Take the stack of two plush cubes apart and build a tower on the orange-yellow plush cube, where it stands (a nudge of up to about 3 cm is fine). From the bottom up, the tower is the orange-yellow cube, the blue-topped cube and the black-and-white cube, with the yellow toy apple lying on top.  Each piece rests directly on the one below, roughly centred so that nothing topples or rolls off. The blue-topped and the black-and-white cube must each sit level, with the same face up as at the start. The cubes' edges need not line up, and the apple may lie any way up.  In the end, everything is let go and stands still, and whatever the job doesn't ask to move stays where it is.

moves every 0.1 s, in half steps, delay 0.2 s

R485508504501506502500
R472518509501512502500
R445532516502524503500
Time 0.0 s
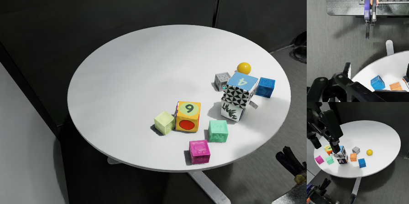C545 R630555357519598494410514458085e651457250

R423544524504534505500
R420546527502534503500
R415550530501536504500
R412548533501536504500
R412544535504536505500
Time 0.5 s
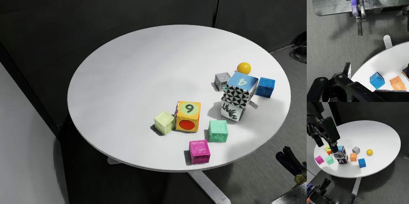C545 R621560359515599493405513471085e648455255

R409544538504538505500
R407546539504540505500
R409546538504538505500
R409548538502538503500
R406548537502538503500
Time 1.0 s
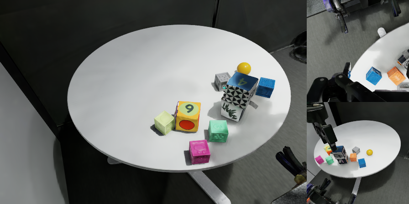C545 R609568362511599492401511490085e643453265

R407546536504538505500
R405548536504538505500
R403550537504540505500
R406548535504538505500
R405550536504538505500
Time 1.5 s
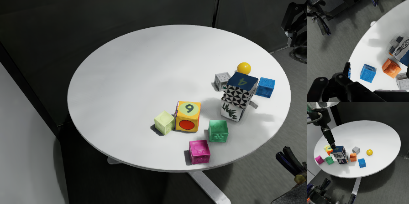C545 R593577367507599493401508514085e637453279

R405554536504540505500
R408554533504538505500
R409560532504540505500
R414562532504538502500
R424560532504536502500
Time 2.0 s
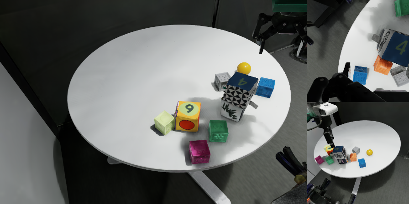C545 R579586371504600495407505536085e630455290

R441546528503526500500
R453542525503524500500
R464536522506522501500
R468534521506520501500
R472530516504518499500
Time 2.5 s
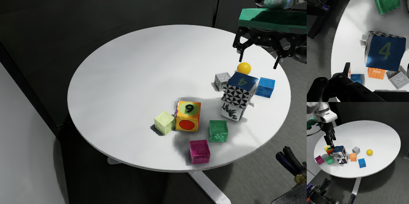C545 R569595374502600496415504552085e625458301

R475526516504514499500
R479520515504512499500
R482518516503508500500
R486518515503506500500
R488520514503506500500
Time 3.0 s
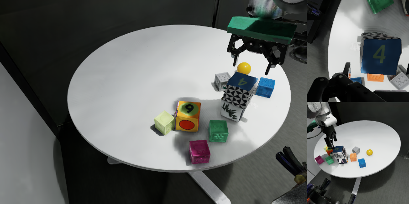C545 R565600375502600497419503559085e622460305

R488520514504506499500
R490516513
R490510513
R491506514
R494502515
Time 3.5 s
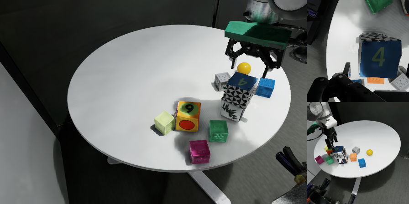C545 R565603375501600497420503561085e621461307

R494502515
R494502515
R493502510
R495504506
R497502502
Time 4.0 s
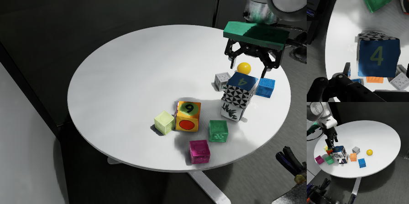C545 R564603376502600498421502561085e621462307

hold
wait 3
R500512503
R498524507502498503500
R498536507
R500546503501496502500
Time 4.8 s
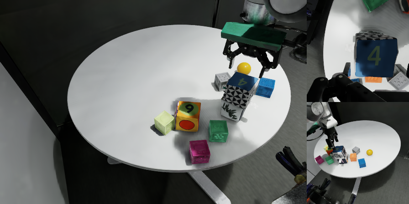C545 R563604377501600499421502562085e620463308

R502550499
R502548499
R499536498
R500528500501498502500
R498522501
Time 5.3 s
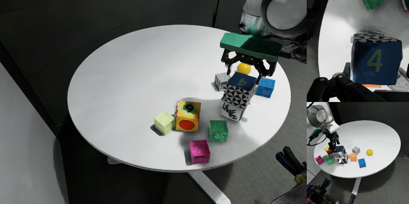C545 R563611378501600500420501560085e618465312

R498520501
R500520500
R500520500
R500520500
R500516500501500502500
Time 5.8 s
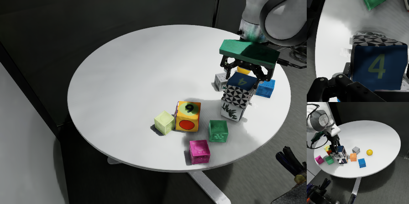C545 R563616378500600500420500560085e616467315

R500512500
R500506500
hold
hold
hold
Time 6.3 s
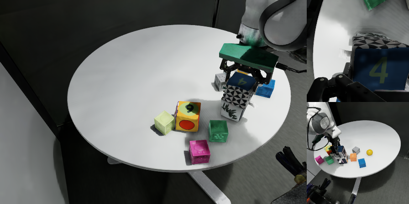C545 R563618378499600500420499560085e616469316

R502500499500500500460
R502500499500500500460
R502500499500500500460
R500500497500500500460
R500500497500500500460
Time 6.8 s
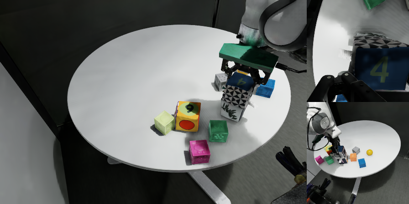C545 R563618378499600501420499560073e616469316

R500500497500500500460
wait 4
R503482498
R504464495
R488448494499496498490
R471436491499492498490
R449440481498478497490
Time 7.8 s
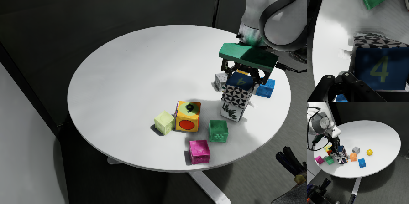C545 R563617378499600501420499560072e616468316

R431450477496464498490
R421464474496452498490
R418478476495444496490
R419488481495442496490
R416496485494440495490
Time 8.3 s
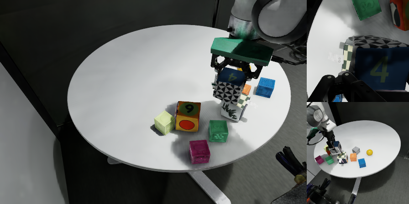C545 R553610376498600503413497550072e615466312

R413502487494440495490
R412506488494440495490
R410506489494442495490
R417506492494446495490
R435504496495456496490
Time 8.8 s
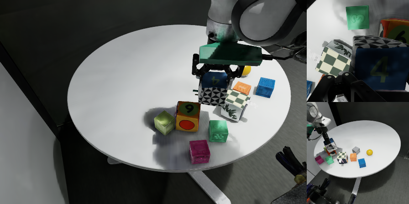C545 R539609371499600502402498517072e611469313

R444504499495466496490
R454504499495476496490
R460502500495480496490
R463502497495484496490
R469500498495486496490
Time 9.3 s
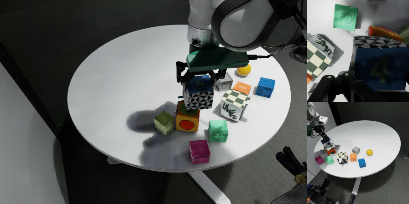C545 R526611369499600502400499493072e606473316

R477498499495488496490
R481502501495490496490
R484504502495492496490
R483508500495492496490
R483508500495494496490
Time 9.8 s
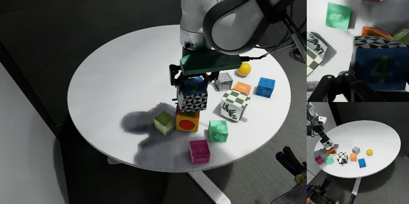C545 R522612369499600502401499489072e603476317

R486504501495494496490
R490500503495494496490
R492496503496496495490
R495494504496496495490
R495492504496496495490
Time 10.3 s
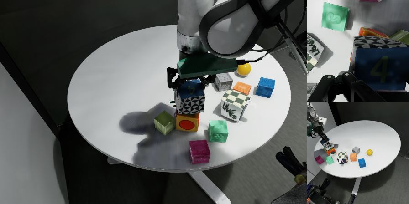C545 R520614368499600501401499488072e602477318

R497492502496496495490
R495494504496496498490
R497498502
hold
hold
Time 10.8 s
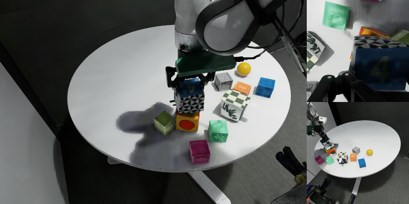C545 R520613369501600501401501487072e602478319

hold
hold
hold
hold
hold
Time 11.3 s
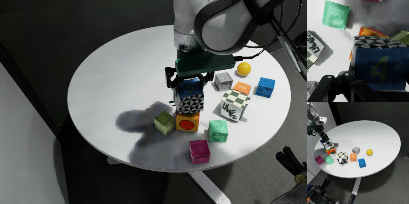C545 R519613369501600500401501486072e602478319

R499498496
R499498496
hold
hold
hold
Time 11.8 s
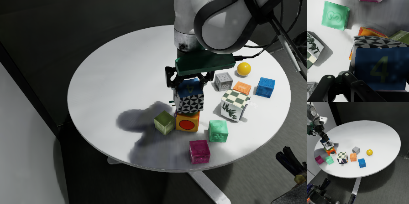C545 R519613369500600499401500486072e602478320

hold
R503510500
R500524500
R500532500503500500490
R500536503
R498530504
R496520508507500502490
R496514511507500502514
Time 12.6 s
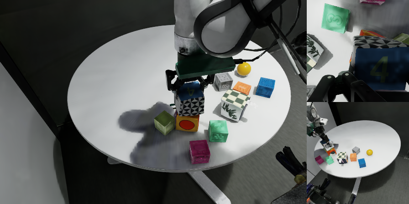C545 R520615368501600498401501486072e601479320

R497508512507500502513
R497508512507500502513
R497508512507500502507
R497508510506500501500
R498508504
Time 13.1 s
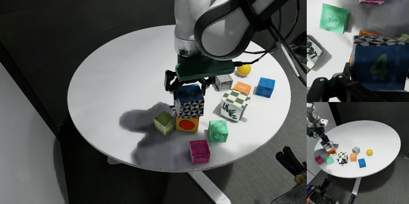C545 R519617368500600498401500486085e601480321

R500504500
hold
hold
hold
hold
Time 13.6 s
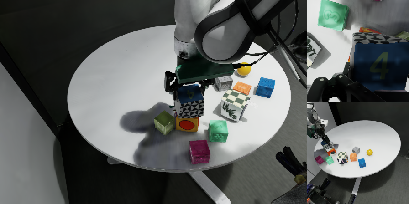C545 R519618369500600500401500485085e600481321

R502480499
R503462498
R510436500499498498500
R517416502
R550420503498486497500
